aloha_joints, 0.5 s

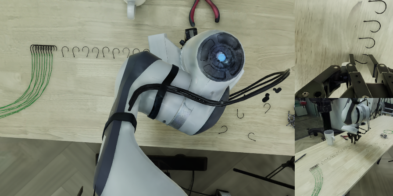R joints 8 53 -19 -97 26 146 56, 646 -109 19, 0 0 -100, 99 15 0, 28. Camera 645 -10 751, -15 2 -99, 1 -100 -2
[0.146, 0.933, -0.330, -1.685, 0.459, 2.550, 0.983, 0.32]

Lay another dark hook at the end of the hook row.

[0.151, 0.949, -0.338, -1.667, 0.468, 2.536, 0.984, 0.00]
